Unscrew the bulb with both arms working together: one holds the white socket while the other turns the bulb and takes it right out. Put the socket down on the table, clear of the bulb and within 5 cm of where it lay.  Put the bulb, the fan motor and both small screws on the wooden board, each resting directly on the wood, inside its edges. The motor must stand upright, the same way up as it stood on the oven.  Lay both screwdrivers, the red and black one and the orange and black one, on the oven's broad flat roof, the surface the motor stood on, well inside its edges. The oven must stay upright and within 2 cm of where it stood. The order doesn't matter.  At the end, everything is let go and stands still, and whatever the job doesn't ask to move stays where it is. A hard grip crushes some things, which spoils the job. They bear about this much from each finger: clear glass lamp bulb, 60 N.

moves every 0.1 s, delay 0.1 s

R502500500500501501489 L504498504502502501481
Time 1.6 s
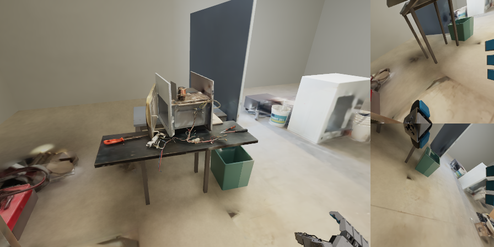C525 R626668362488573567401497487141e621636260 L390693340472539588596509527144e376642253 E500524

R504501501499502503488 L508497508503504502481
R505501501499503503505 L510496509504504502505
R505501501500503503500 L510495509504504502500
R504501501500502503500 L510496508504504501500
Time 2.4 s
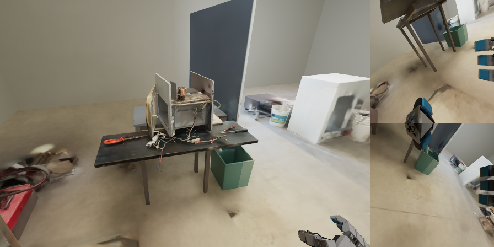C525 R629668363487573567401489492125e620636261 L397690346480529594598511517118e377641256 E500524

R504501500499503503500 L510495508504504502500
R504501501499503503500 L510495508504504502500
R504501501500502503500 L510495508504504502500
R504501501500502503500 L509495508504504502500
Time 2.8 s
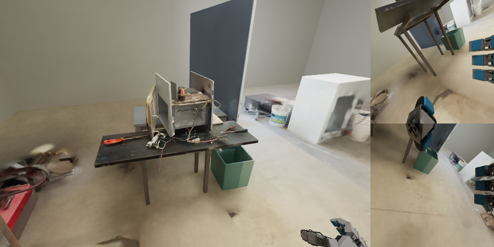C525 R631669363486573567401485496116e620636262 L401688349485523596598513512106e378641258 E500524

R504502501499502503491 L509495508504504502485
R504502501499502503491 L510495508504504502485
R504501500499503503500 L510495508504505502500
R503501500499503504500 L510494507505505502500
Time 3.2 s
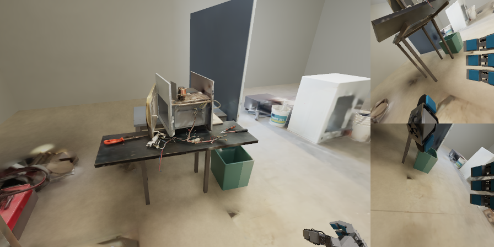C525 R632669363485573567402480500105e620636262 L405686352491516598599516507088e378640260 E500524

R503502501500502504500 L510494507505504502500
R503502501500502503500 L509495507503504501500
R503502500499502503491 L510495507503504501485
R503502500499502503491 L510494507504504502485
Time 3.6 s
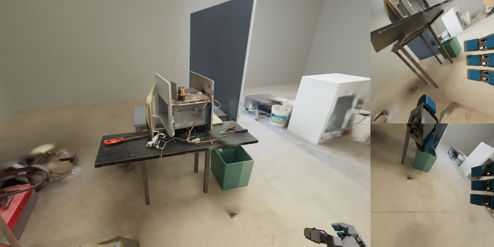C525 R634670363484573567403475503104e620636263 L409683356497510599598517501084e379640262 E500524

R503502500499502503500 L510494506505504502500
R502502501499502504500 L510494506505504502500
R502502501499502504500 L511494506504504502500
R502502500499502503500 L509494506503504502500
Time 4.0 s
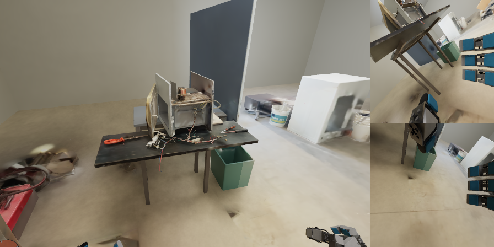C525 R635671364482573566405470507095e620636263 L414681358503503600598521496073e380639263 E500524

R502502500500502503491 L509494506504504502485
R502502500500502503491 L510493506505505502485
R502502500499502504500 L511493505504505502500
R502502501499502504500 L510494506504504502500
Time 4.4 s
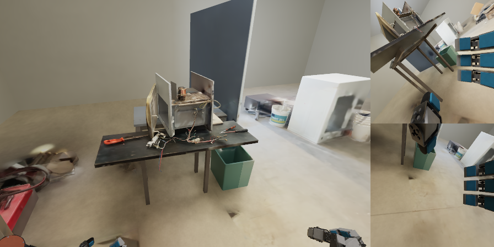C525 R636672363481572567406467509083e619635264 L418678360509497600597523492054e380639265 E500524

R502502501499502503500 L510493506504504502500
R502502500499502503500 L509494504504504502500
R501502500500501503491 L509494504504504502486
R500503500499501504491 L510494505504504502486
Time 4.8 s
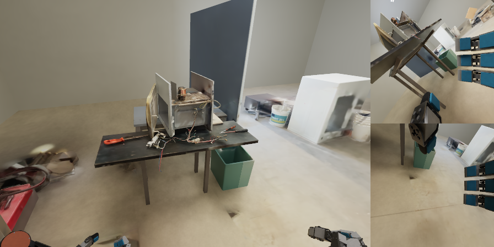C525 R637673364479572566409462513082e619635264 L422675363517491598595527487052e381638267 E500524

R501503500499502504500 L511493506505504502500
R501502500499502504500 L511493505504504502500
R500503500499502504500 L511493504504505502500
R500502501500502503500 L508494504504504501500
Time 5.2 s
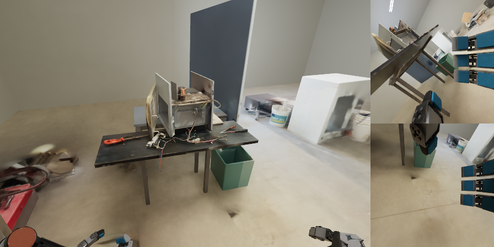C525 R637674364477572566411456516073e619635265 L427672365523485596593531482041e382637269 E500524

R500502501499501503491 L508494503504503501500
R500503500499501504491 L510493503504504502500
R500503500499502504500 L511493504504505503500
R500502500499502504500 L511492505505505502500
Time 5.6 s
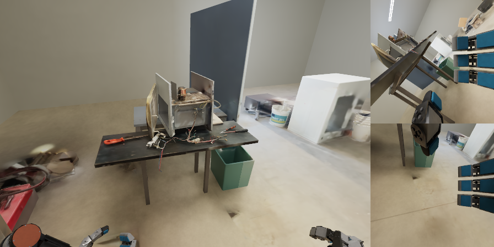C525 R637675364474571566414452518062e618635265 L431669366530480593591535479041e382637271 E500524

R500502500500502504500 L511492504505504502500
R500502500 L507495502503503502500
R499502500499501503491 L507495502503504502500
R499503500499501504491 L510493503504504502500
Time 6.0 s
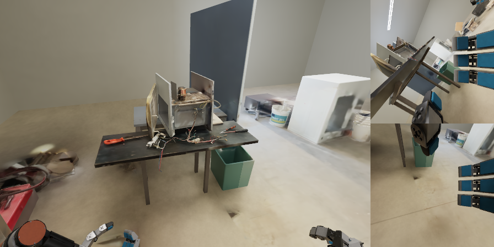C525 R637676364472570566417448521060e618635266 L435666368536475590589539475041e383636273 E500524

R499503501499501504500 L511492504505504502500
R499503500499502504500 L511492503505505502500
R499502500499502504500 L511492503505505502500
R499502500499501503500 L507495502503503502500
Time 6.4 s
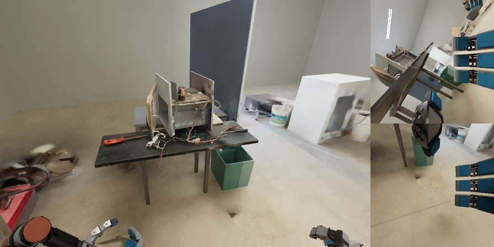C525 R636677364470569565421443523052e617635266 L440663369543469585586544472041e383635275 E500524

R498502501499501503491 L507495501503503502500
R497502500499501504491 L510493502505504502500
R497502500499501505500 L511492502505504502500
R497503500499501505500 L511492502505505502500
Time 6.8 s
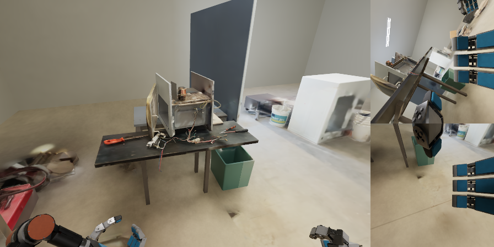C525 R636678364467569565425440526040e617635267 L444660370548466580583548471041e384634276 E500524

R497503501500501504500 L511492502505505502500
R498501501 L506496501502503502500
R498501500499501503494 L506496501503503502500
R497503500499501504494 L510493501505504502500
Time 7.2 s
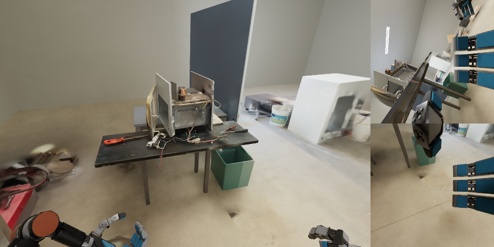C525 R635679364464567565428436527040e617635268 L447657370554463575579552468041e384633278 E500524

R496502501499501504500 L511492501505505502500
R496502500499501505500e504498505 L511492501505505503500
R497502500499501505500e504498504 L510493501505504503500
R497502501499501504500 L511492501505505502500
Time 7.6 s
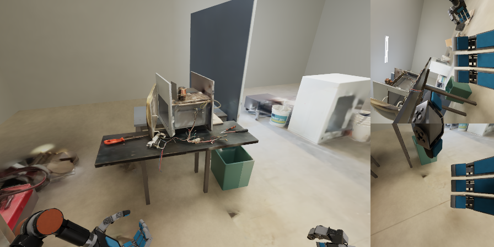C525 R633680364461566564433431529034e617634269 L452654371561459568575558467041e385632280 E500524

R495502501499501505500 L511492501505505502500
R495502501499501505500 L511492500505505503500
R495502500499501505500 L511492500505505503500
R495502500499501504500 L509493501505504502500
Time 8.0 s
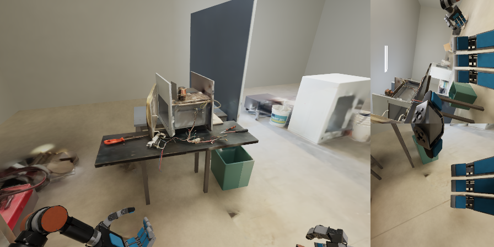C525 R631681364457564564439427531034e616634270 L457651371567457560570563466041e386631282 E500524

R495501501499501504500 L509493500505504502500
R494501501499500505500 L511492499505505503500
R493501501499500505500 L511492499506505503500
R493502500499501505500 L511492499506505503500
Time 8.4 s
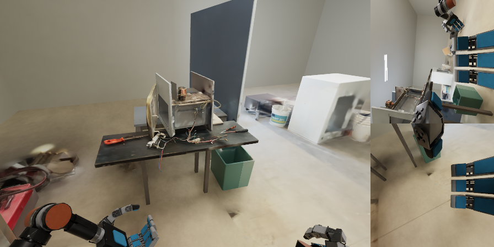C525 R629681364454562564444424533034e616634270 L461647370573455551565568467041e386630283 E500524

R495501500499501504500 L508494499504504503500
R494501501499500504500e505498504 L509493499505504503500
R493501501499500505500e505498504 L511492499506505503500
R493500501499500505500 L511492499506506503500
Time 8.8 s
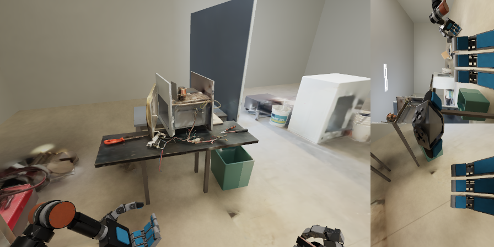C525 R626682365450559563450421535034e616633272 L465644370578454542560574468041e387629285 E500524

R492501501499501506500 L511492499506506503500
R495501501500501504500 L507495499504503502500
R494500500500500503500 L507495498504503502500
R491500500499500505500 L510493497505505503500
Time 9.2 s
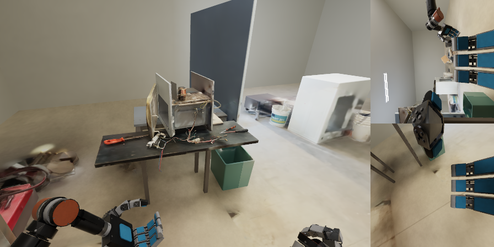C525 R623682365446556563456418536034e616633272 L469641369583454533555578470041e388627287 E500524

R490500501499500506500 L511492498506506504500
R490499501499500506500 L511492498507506504500
R494499500499500503500e505498504 L506496499504503502500
R494499501499500503500e505498504 L506496498503503502500
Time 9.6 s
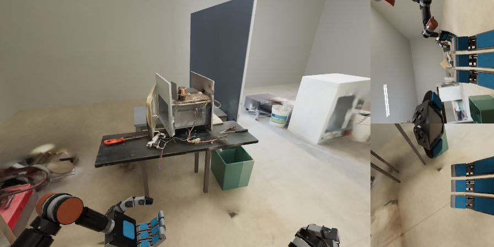C525 R619682365442553562462415537034e615632273 L473638368587456522549583473041e389625289 E500524

R492499501499499505500 L510493497506505503500
R489499501499500507500 L511492497507506504500
R490499501499500506500 L510493497506506504500
R489498501499499506500 L510493497506506503500
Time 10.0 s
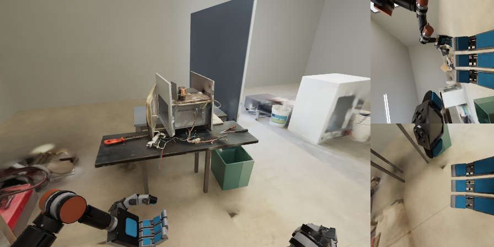C525 R616682365438549561469413538034e616632274 L477636367590459512543587477041e389624291 E500524

R488497501499499506500 L510493496507506504500
R487497501499500506500 L511493496507506504500
R489498501500500505500 L509494497506504503500
R489497501500499505500e504498503 L508495497506504504500
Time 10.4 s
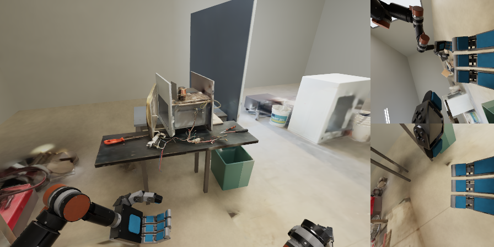C525 R611681366434545560475411539034e615631275 L481633365593463501537591482041e390622292 E500524

R488496500499499506500e505497504 L509494495507506504500
R488495501499499506500 L510493495507506504500
R489496501499499506500 L508495497505505504500
R489496501499499505500 L508495497506505504500
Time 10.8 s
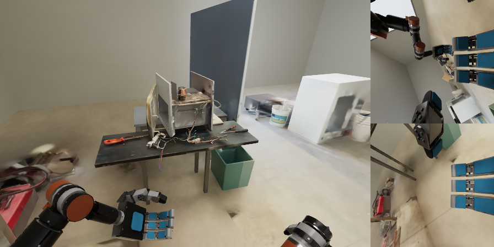C525 R606679366429539559483410540034e616631277 L485630363595469489529595489042e391620294 E500524

R488496500499499505500 L508495496507505504500
R486495500499499506500 L508494495507505504500
R488495501500499506500 L507495496506505504500
R488495501500499506500e505498503 L507495496506505504500
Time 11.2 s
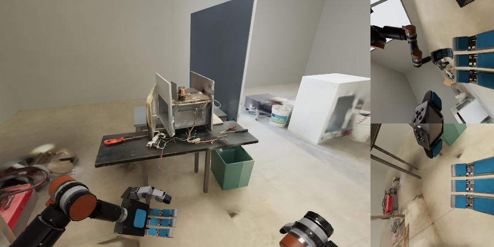C525 R600677366425534557490409541034e615630278 L489628361595477479523597496042e392618296 E500524

R488494500499499506500e505497504 L507495496506505504500
R489493500499498505500 L507496496506505504500
R488494500500498505500 L507496496506505504500
R492496500500499503500 L505497497504503502500
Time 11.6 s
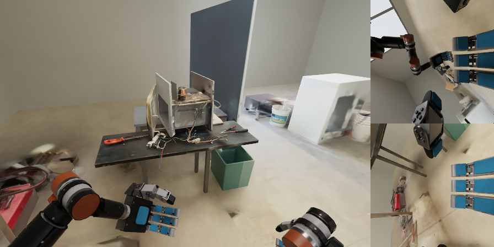C525 R595675366421528555497409541034e616629279 L492626359594485470517598504042e392616298 E500524

R492496500500499503500 L504497498504503502500
R489494500500499505500 L505497497505504503500
R488493499499499505500 L506497496506504504500
R488493499499498505500e505497505 L506497496506505504500
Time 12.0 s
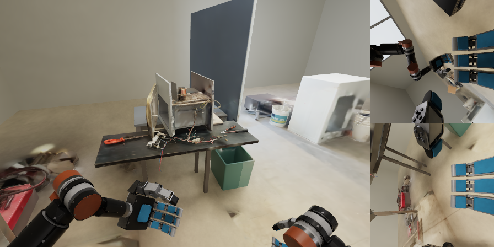C525 R591673366419523554502409542034e615629279 L494625358593491464513599510042e393615299 E500524

R491494500500498504500e507497504 L504497497504504503500
R493494500500499503500 L503498498504503503500
R489493500500499505500 L505497497506504503500
R488492500500498505500 L505497496506504504500
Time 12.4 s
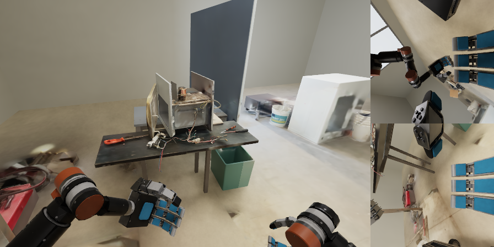C525 R587670366417518552507410542034e616628281 L496624357591499458509598517042e394613300 E500524

R489492499499498505500 L505497496506504504500
R491494499499499504500 L504497498505503503500
R491494500500499504500 L503498498504503503500
R490492499500498504500e506498503 L504498497505504504500
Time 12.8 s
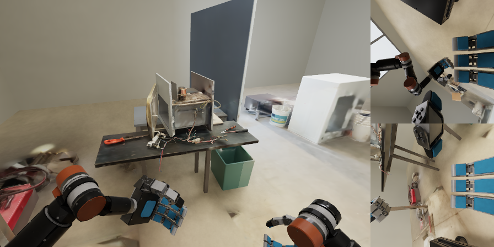C525 R582667365414513550512411543034e616628282 L498623355588507453505597525042e394612302 E500524

R489491498500498504500e507497503 L504498497506504504500
R490491499500498504500 L504497497505504503500
R491492499500498504500 L504498497505503503500
R491492499500498504500 L504498497505503504500
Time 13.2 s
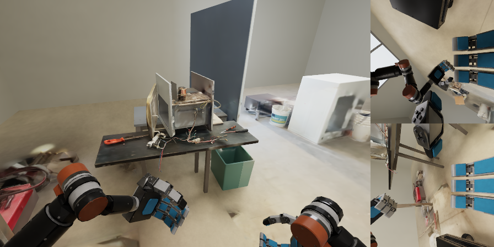C525 R578664365412507547516412544034e617627283 L499622354585516449502595532042e395610303 E500524

R490491498500498505500 L503498497505504504500
R489490498500498505500 L503497498506504503500
R489491498500498504500 L503498498506504504500
R490492499500498504500 L503498497505503504500
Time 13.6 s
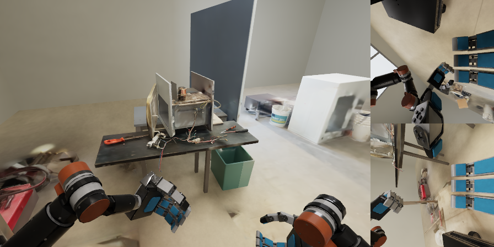C525 R573660364411501545521413544034e617627283 L501621353580525446499592540042e395608304 E500524

R491491498500498504500e506497503 L503498498505503503500
R491490498500498504500e507497504 L503498498505504503500e499492505
R492491498500497504500 L503498498505503504500e499491506
R490490498500497504500 L502498498506503504500
